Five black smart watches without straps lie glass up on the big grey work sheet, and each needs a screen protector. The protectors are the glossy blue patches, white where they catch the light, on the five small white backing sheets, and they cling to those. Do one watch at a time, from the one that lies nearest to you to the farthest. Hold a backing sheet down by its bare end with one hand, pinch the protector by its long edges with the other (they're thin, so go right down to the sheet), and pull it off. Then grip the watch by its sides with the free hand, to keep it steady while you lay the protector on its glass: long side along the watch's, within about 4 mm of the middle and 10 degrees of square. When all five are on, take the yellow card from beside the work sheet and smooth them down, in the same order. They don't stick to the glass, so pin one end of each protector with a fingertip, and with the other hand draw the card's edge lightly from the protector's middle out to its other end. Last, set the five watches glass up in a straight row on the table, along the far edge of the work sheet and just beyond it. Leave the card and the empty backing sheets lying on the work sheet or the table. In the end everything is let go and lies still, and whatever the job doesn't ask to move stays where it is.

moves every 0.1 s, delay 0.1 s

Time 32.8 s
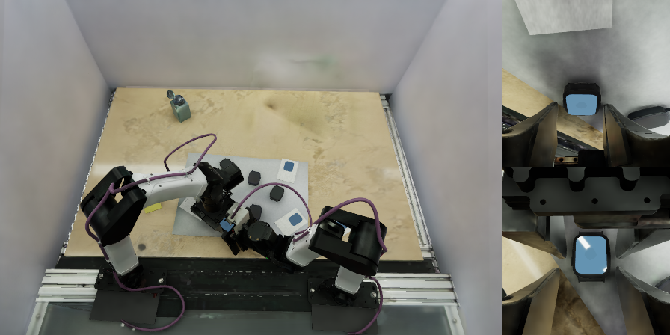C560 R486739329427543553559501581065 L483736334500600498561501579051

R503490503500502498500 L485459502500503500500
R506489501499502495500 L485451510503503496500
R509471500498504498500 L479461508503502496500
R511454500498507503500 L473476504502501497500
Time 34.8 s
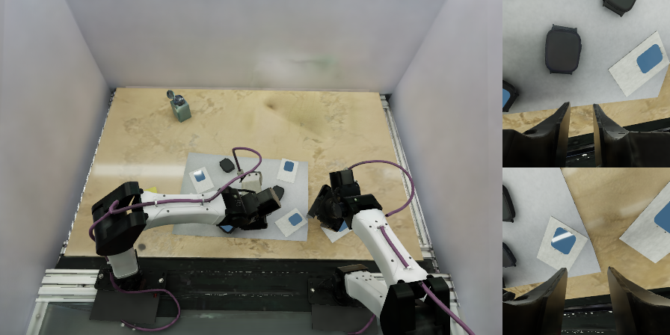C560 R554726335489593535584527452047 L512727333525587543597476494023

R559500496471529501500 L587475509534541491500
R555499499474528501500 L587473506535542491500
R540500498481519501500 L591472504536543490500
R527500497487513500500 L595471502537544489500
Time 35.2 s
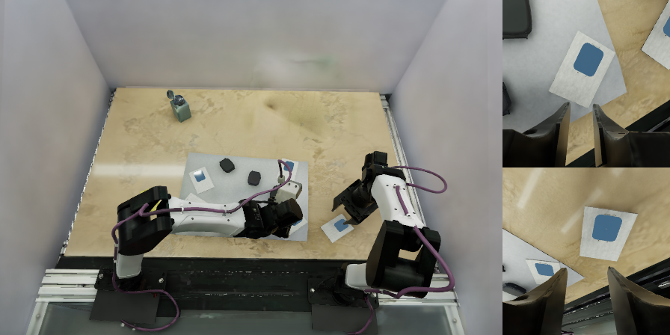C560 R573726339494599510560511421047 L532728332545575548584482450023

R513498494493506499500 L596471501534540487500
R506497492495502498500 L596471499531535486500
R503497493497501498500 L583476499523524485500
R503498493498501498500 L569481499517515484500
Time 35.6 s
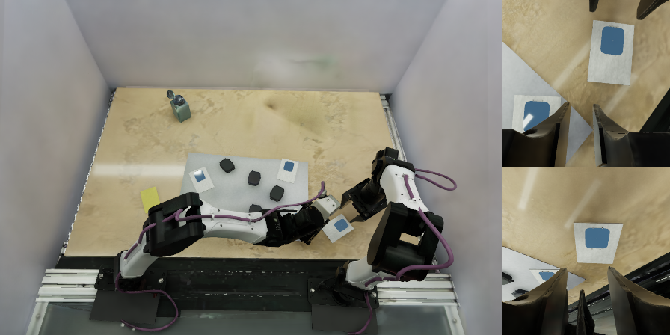C560 R577726340493600504554507416047 L555730332565561546559497420023

R503498494498500497500 L544494499511506486500
R503498494498500497500 L527504500507501489500
R504503496499500497500 L518504500505499490500
R503507499501500496500 L514501501504498490500
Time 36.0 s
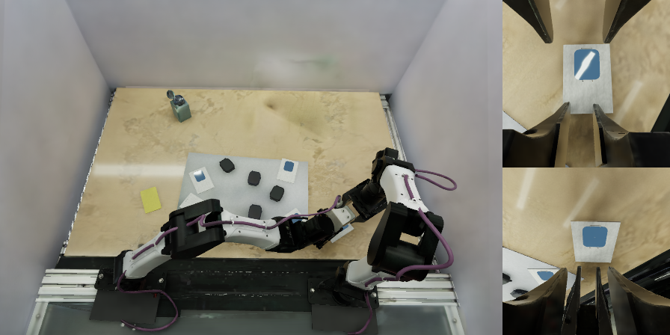C560 R577726340493600503554506416047 L565736331571555544552501415023

R503514502502500496500 L512496501504498491500
R502521503502500496500 L510495501503499492500
R501527500501500496500 L508496500503499493500
R499530499500500496500 L507497500502499494500
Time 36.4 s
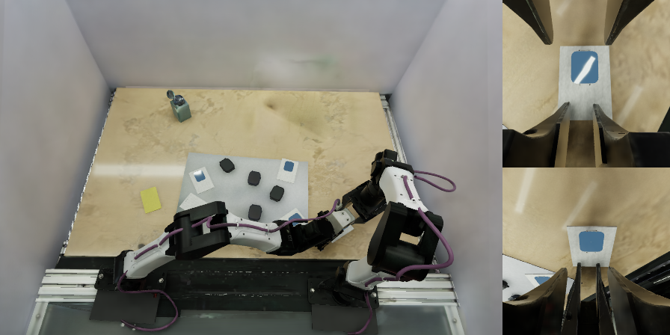C560 R578729339496600503554505416047 L567738331572552546553501415023

R498528498499499497500 L505497500502499495500
R498525498 L505498499502499496500
R499519499500500498500 L504498499502499496500
R499515498 L504498499502499496500
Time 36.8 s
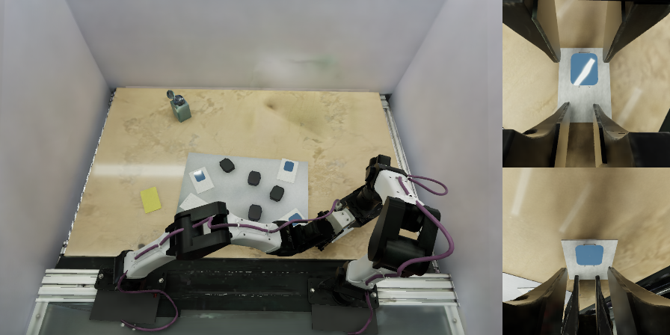C560 R577735338497600501554502416047 L567738332572551546554501416023

R499512498 L504497499502500496500
R499511497499499499500 L504498499502500496500
R499510497 L504498499501500497500
R499509497 L503497499
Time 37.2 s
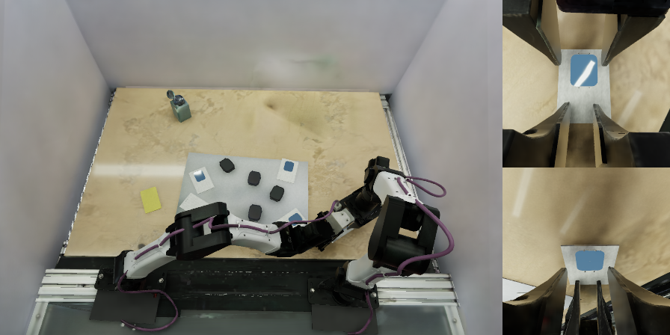C560 R577737338498600501553502416047 L567738332573549547554501416023

R499508497 L502498500
R499507498 L501498500
R499507498 L501498500
R499506498
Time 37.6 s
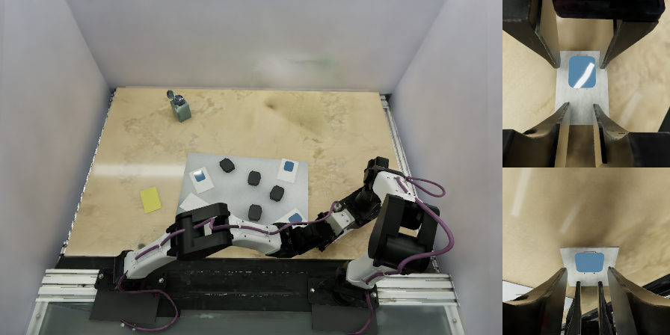C560 R577737338498600501554502416047 L568738331574548547554500416023

R500504498 L501498500
R500502499 L501498500
hold
hold
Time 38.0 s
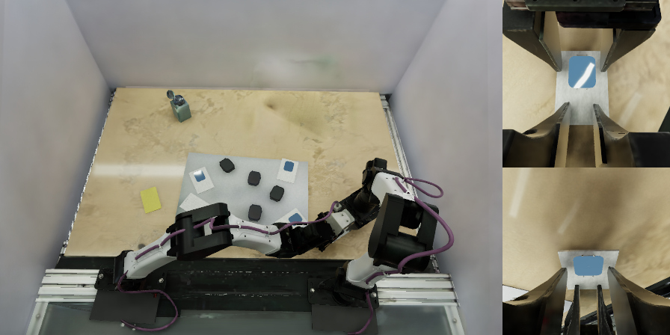C560 R577739338498600500554501416047 L568738331574548547554500416023

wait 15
R500500501 L501498500501500499500
R500501501 L502498501501500498500
R500503501 L502500501
R500505500 L501502501
R500505499 L494516499500500503500
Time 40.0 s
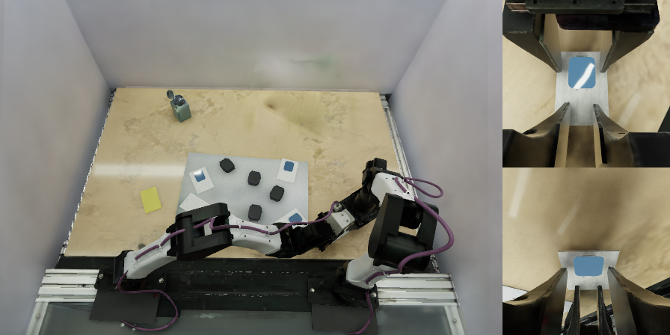C560 R577739338499600500554501416047 L568738331574548547554500416023

R500505499 L486530497499501508500
R500505501 L479544495498501513500
R501506502 L472555493497501517500
R501505502 L472554493497501517500
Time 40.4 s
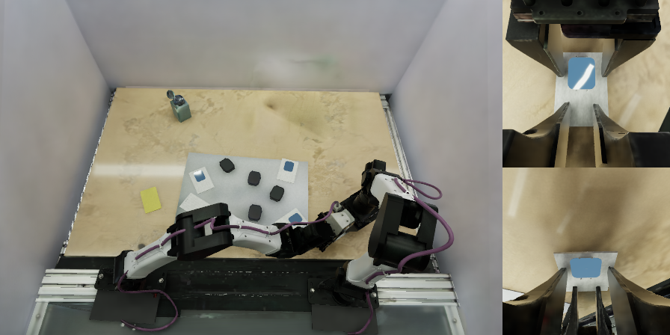C560 R576740337498600500554501416047 L568738331574548548554500416023

R501504503 L472553493497501517500
R501503503 L472553493497501517500
R501503503 L472553493497501517500
R501503503 L472553493497501517500
R501503503 L472553493497501517500
R501503503 L472553493497501517500
R501503503 L472553493497501517500
R501501503 L472553493497501517500
R501499503 L472553493497501517500
R501499503501501499481 L472553494497501517500
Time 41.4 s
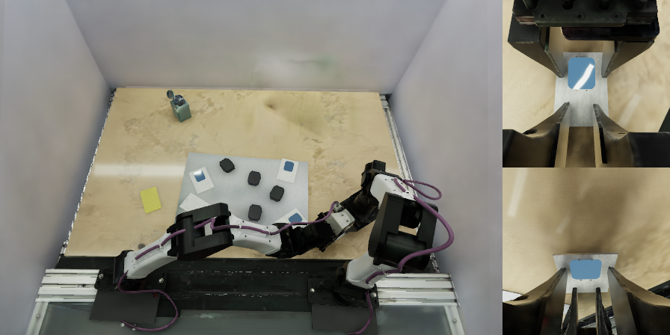C560 R576740337498600500554501416047 L568738331574548548554500416023

R501499503501501499481 L472553493497501517500
R501500503501500499485 L472553493497501517500
R501500504 L472553493497501517500
R501500504 L472553493497501517500
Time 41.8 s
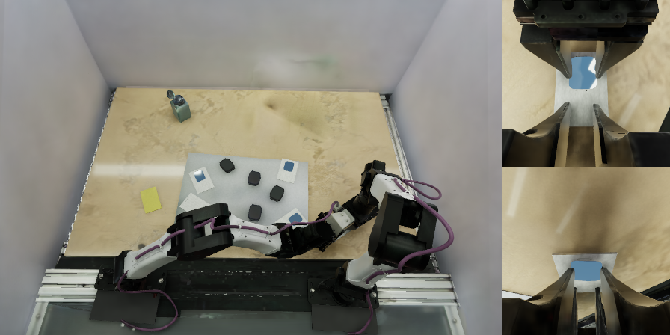C560 R576740337499600499554500416031 L568738331574548548554500416023

R501500503 L472553493497501517500
R502495506502501499507 L473553493497501517500
R503491510504501499500 L472553493497501517500
R501481499499501500500 L472553494497501517500
R498471489495501502500 L472553493497501517500
R502456498498500501500 L472553493497501517500
R506445506502499499500 L472553493497501517500
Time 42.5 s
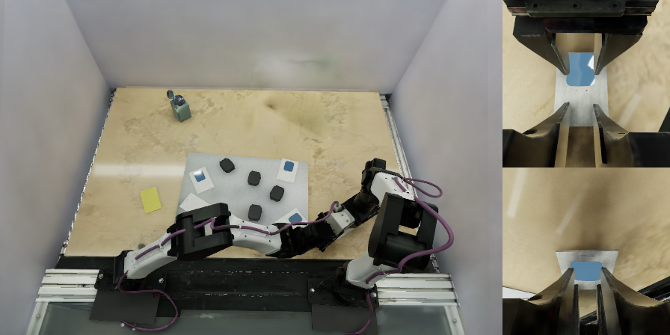C560 R577738337499600499554500416031 L568738331574548548554500416023

R509455511 L479540495498501513500
R510470511 L486527497499501508500
R507486501497499501500 L496505499500500501500
R506493496495499501500 L506482502501500495500
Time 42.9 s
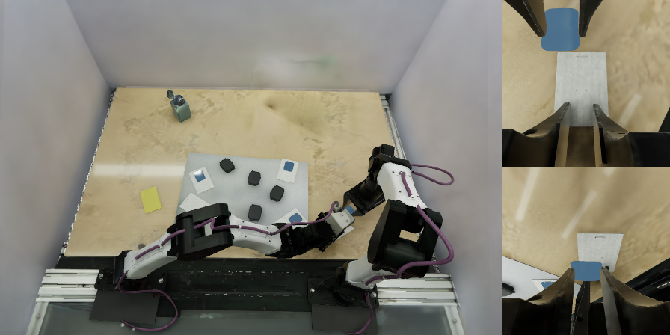C560 R579727343500600505554504416031 L568738331574547548554500416023

R503494495496499501500 L505475502501500496500
R501492496498498501500 L504468501501499496500
R492489498499497501500 L499459501501497496540
R482488500499496501500 L493450500501494495540
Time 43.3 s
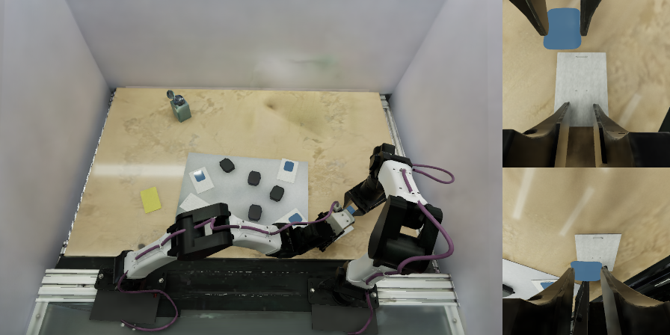C560 R579727343500600502554502416031 L568738331574548547554500416029

R459487502499489503500 L474449502501486494531
R439487505498483504500 L456453503500479493500
R421485506498476504500 L426471506498471498500
R412484507498473504500 L408485510497465501500
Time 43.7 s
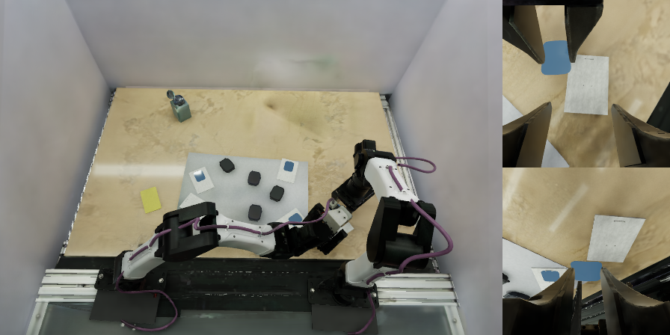C560 R567726344499600501567502425031 L561728330570546554562499421065

R409485505496471504500 L395492516497461503500
R410486503495471503500 L389492520497458503500
R412486502495470503500 L390489522498458503500
R413486500495470503500 L392488523499459503500
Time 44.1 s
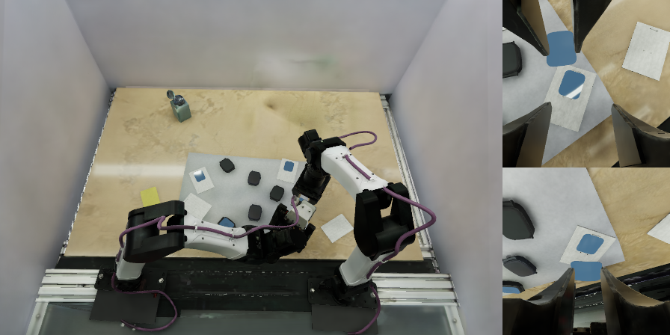C560 R537724347498600501589502454031 L534726332548551571583500444065

R419488498497474503500 L410489525500464501500
R426490497498478503500 L424492527501469500500
R449501494500486501500 L449504528503476499500
R468510494501493499500 L467514524504482499500
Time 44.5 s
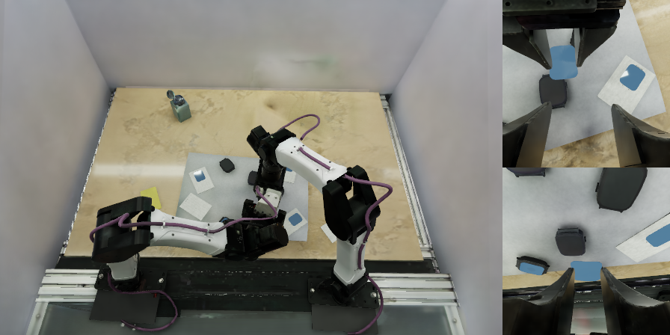C560 R510723349495600501598505482031 L513721337526552581596497471065

R488517493 L479522515504488501500
R498520495500501498500 L485527508505491502500
R504520497499502497500 L486529505504493503500
R505518497499501497500 L485526504504494504500
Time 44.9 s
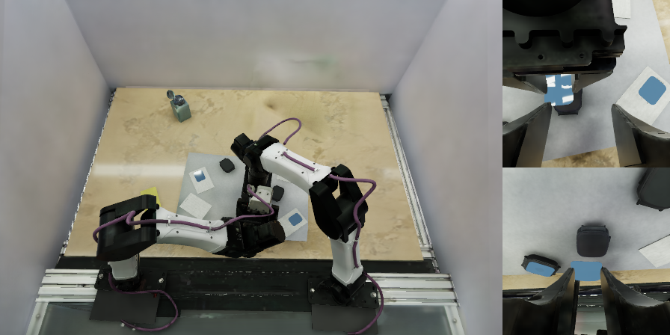C560 R504728346496600500599504487031 L510726340519551584598496480065

R504512498 L486518505504495503500
R504509498 L486513505504495503500
R503505498499501498500 L486510504504496503500
R503504498 L486510504504496503500
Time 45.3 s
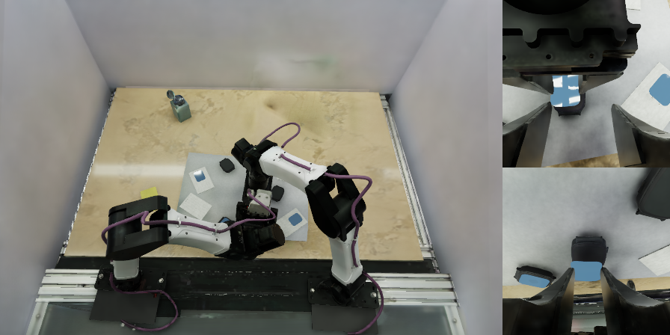C560 R505733345498600500599502486031 L509731340518551584598497482065

R503502497 L486509503504496504500
R503501497 L486508503503496504500
R503500497 L485507503503496504500
R504500497 L486506503503496504500
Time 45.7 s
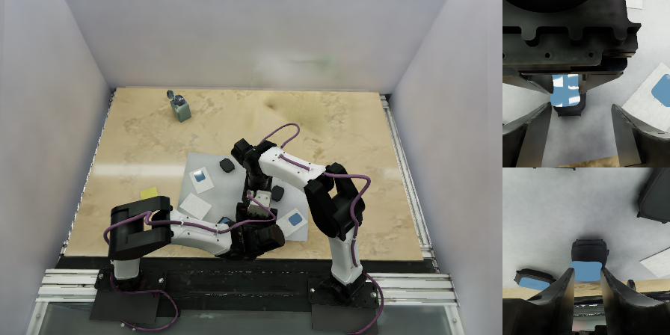C560 R505733345498600500599502486031 L509732340517551585598497482065

R504500497 L486506503503497504500
R504500496 L486505503503497504500
R504500497 L487505502503497504500
R504500497 L491504502502498503500
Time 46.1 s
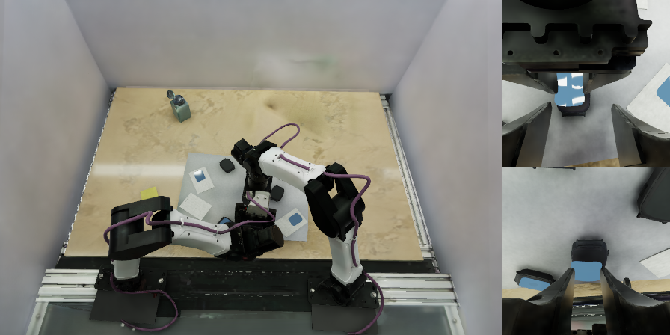C560 R505734345498600500599502486031 L508733341515550585599498483065

R503499498 L495502501
R502499498 L497502500
L498501500
hold
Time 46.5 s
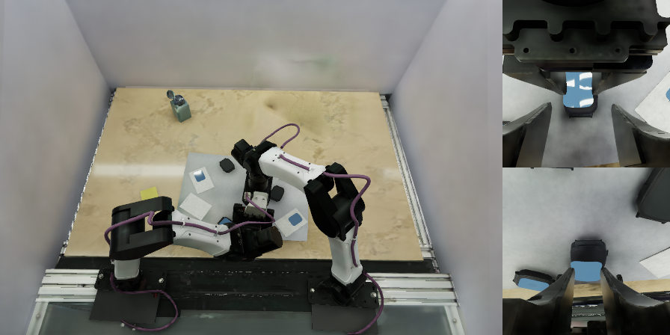C560 R505734345498600500599502486031 L506733341513548587599500485065

hold
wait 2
L502503500500500499500
L503506501
L502510501
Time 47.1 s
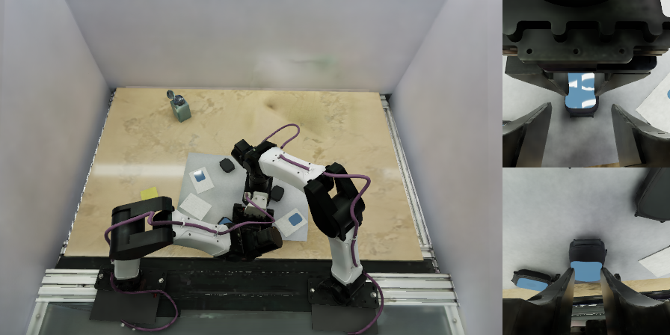C560 R505734345499600500599501486031 L506733341513549587599501485065

L502512501
L502509502
L504505502
L505501502500500497500
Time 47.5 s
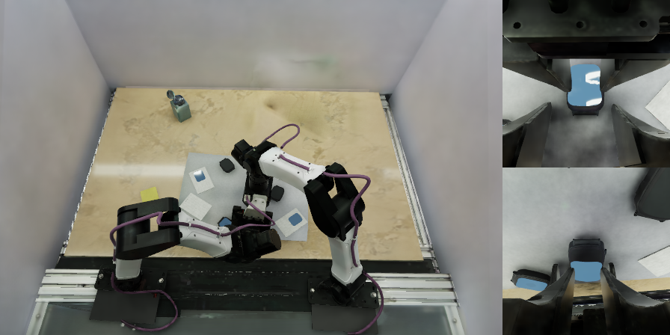C560 R505734345499600499599501486031 L505737341512549586599502485065

L505500502
R499500501 L504500502
R499501502 L504500502
R499503501 L504500502500500498470
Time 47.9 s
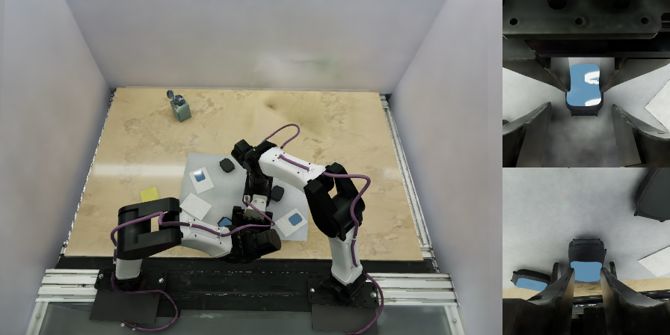C560 R505734345499600499599501486031 L505738341512549586599502485065

R499506500 L504500502500500498470
R500507500 L504500501500500499478
R499507500
R498505502501499501500 L502500500
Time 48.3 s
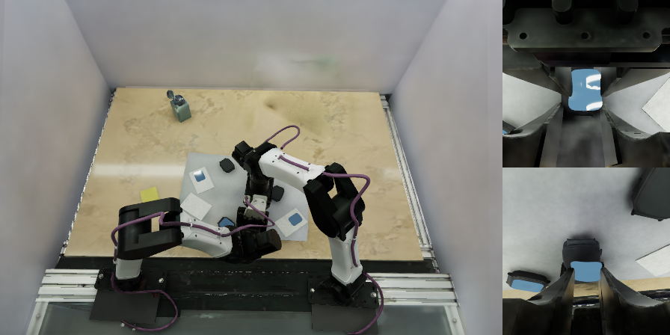C560 R506735344500600498599500486031 L506738341513548587599500485039

R498504502
R497503503 L502500500500500500506
R497503503
R497503503
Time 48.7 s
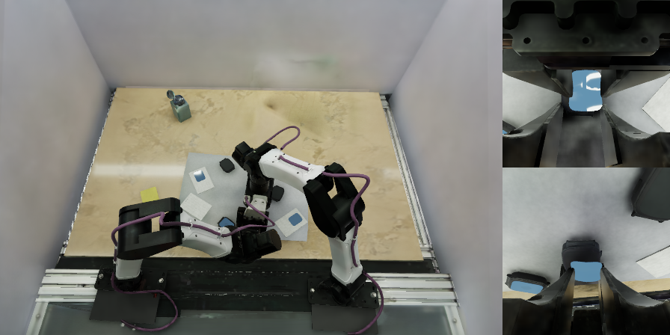C560 R506735344500600498599500486031 L506738341513548587599500485039

R497503503
R498503502
R498503502
R499502501
